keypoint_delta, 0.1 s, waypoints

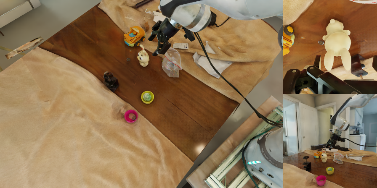R 32 760 630, -54 84 -10, 19 1 -98, 88. Camera 896, -2 89 46, 100 2 0

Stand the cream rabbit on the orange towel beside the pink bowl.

R498504501501501494501499503
